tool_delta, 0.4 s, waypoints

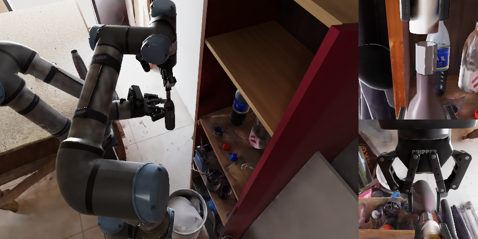R -49 681 677, 0 100 1, -36 -1 93, 22. L -47 790 675, 90 26 34, 35 0 -94, 43. Camera 1194, 0 80 60, 100 0 0

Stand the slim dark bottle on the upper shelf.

R500499514500500500478 L500500500500500500460
